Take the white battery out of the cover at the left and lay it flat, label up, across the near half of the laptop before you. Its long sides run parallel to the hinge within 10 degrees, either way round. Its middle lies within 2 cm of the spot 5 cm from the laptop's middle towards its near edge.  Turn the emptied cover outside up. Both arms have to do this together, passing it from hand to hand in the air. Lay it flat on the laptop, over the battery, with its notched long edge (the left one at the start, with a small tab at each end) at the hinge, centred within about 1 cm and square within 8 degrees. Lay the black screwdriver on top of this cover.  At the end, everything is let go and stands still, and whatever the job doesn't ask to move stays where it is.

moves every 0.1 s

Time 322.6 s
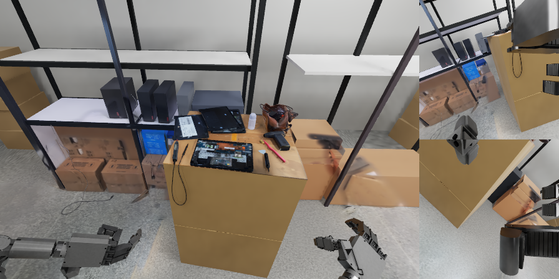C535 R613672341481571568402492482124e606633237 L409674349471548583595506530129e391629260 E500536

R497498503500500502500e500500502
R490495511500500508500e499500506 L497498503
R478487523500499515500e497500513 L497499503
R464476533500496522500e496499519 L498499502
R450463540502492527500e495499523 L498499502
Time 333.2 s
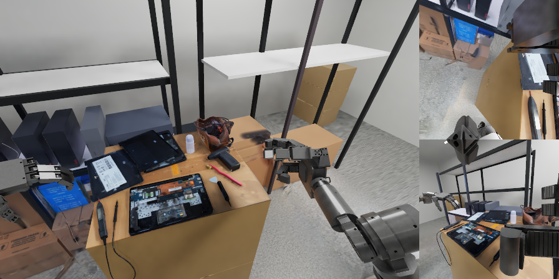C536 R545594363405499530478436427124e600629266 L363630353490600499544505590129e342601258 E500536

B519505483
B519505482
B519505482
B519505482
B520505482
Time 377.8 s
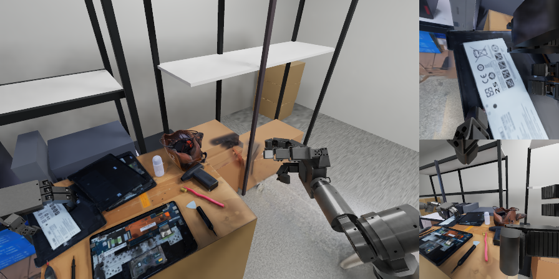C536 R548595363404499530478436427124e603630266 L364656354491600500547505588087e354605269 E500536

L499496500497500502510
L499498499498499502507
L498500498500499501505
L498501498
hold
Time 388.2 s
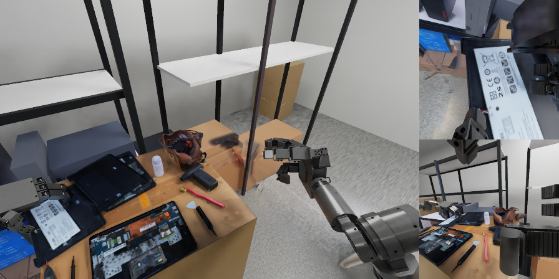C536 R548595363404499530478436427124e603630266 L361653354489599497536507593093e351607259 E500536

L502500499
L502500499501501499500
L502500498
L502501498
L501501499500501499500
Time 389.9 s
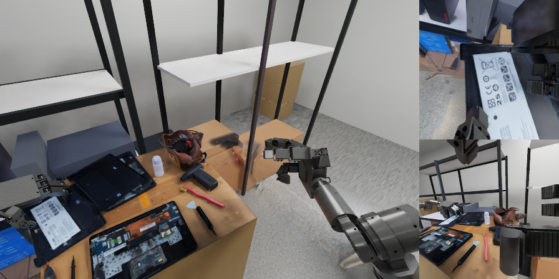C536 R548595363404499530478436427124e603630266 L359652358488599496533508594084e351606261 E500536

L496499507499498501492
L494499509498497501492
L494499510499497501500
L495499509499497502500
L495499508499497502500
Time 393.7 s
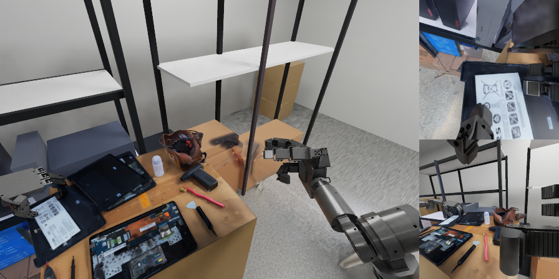C536 R548595363404499530478436427124e603630266 L352654366485598491521513597070e353604268 E500536

L498500498
L498500498
L498500498
L499500498
L499500498
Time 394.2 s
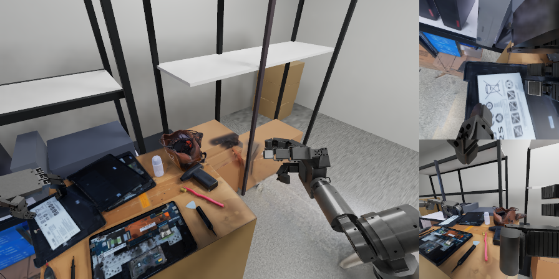C536 R548595363404499530478436427124e603630266 L351654365485598491521512597071e353604268 E500536

L499500498
L498501498
L498501498
L499500498
L499500498
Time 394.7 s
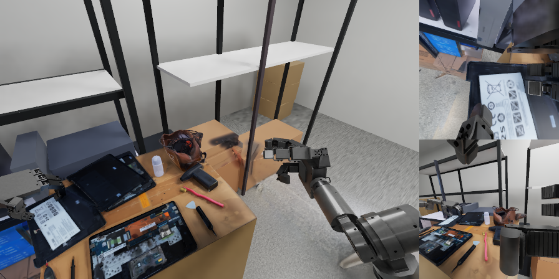C536 R548595363404499530478436427124e603630266 L350654364485598491521512597071e352604267 E500536

L498501498
L498501498
L498500498
hold
hold
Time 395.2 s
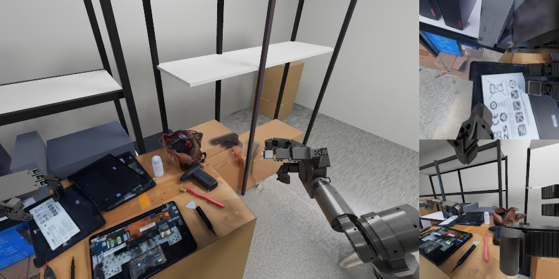C536 R548595363404499530478436427124e603630266 L349654364485598491521512597071e352604266 E500536

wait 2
L500495500
L500490500
L505492497500501500500
L509495494500502500500
L508496493501502500500
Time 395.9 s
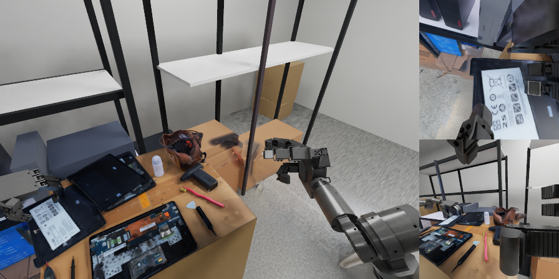C536 R548595363404499530478436427124e603630266 L352652361484598490523513596071e350604263 E500536

L509498493501502499507
L511501492500502499507
L511501492500502499500
L510501491501502499500
L510500492501502499500
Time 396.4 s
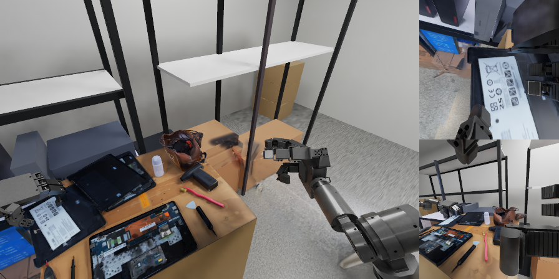C536 R548595363404499530478436427124e603630266 L357652357485599492527512596075e349607257 E500536

L510500492500503499506
L511500492500503499506
L511500492
L511501492501502499500
L510501493
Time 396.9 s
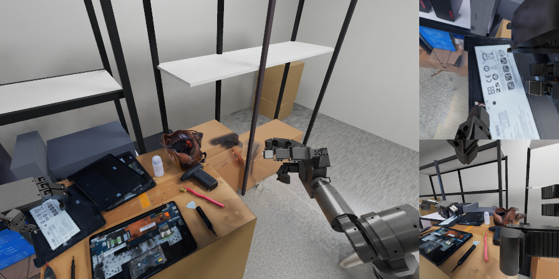C536 R548595363404499530478436427124e603630266 L363652352486599493531511594079e349608253 E500536

L510500493501502499506
L511501492501503499506
L512500491
L511500491500502499500
L510501492500503499500
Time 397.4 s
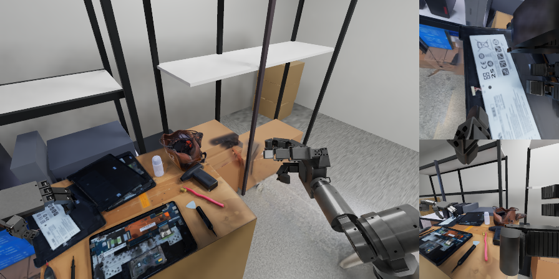C536 R548595363404499530478436427124e603630266 L368652348487599495535509593083e350610248 E500536

L510500493501502499507
L510500493501502499507
L510501492
L509500493500502500500
L508500494501502499500
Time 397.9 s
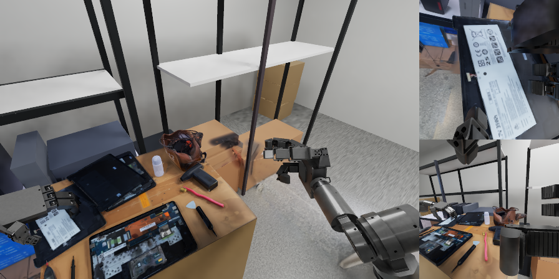C536 R548595363404499530478436427124e603630266 L374652344488599496539508592089e350611245 E500536

L508500495
L504500497
L503500498500501500505
L505500497500502500505
L506500496
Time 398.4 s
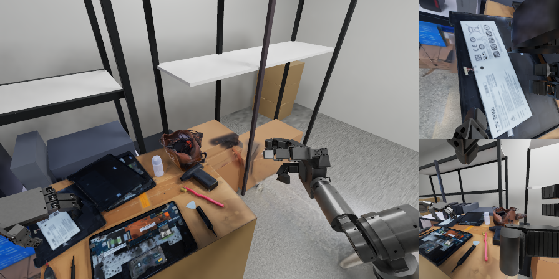C536 R548595363404499530478436427124e603630266 L376652343489599497541507591092e351612243 E500536

L505501496
L504501497500501499500
L504500498
L504499498
L503500498501501500500
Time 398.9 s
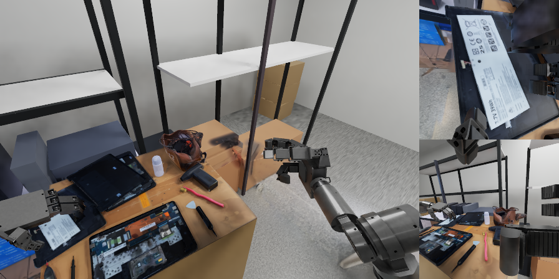C536 R548595363404499530478436427124e603630266 L379652341489599497542507590092e351613242 E500536

L503501498
L503500498
L503500498
L502500499
L501501499
